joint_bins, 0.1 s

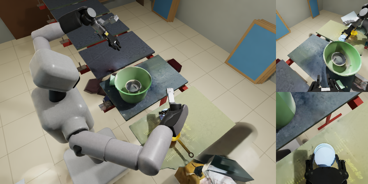R joints 112 52 -130 -85 73 36 35, 514 -225 52, 24 35 -91, 82 -58 0, 68. L joints -139 77 120 -99 -66 52 -53, 459 269 283, 43 -53 -73, -78 -63 0, 23. Camera 64 -540 992, 33 49 -81, 83 -56 1

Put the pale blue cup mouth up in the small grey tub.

128 128 128 128 128 128 127 217 128 128 128 128 128 128 128 85
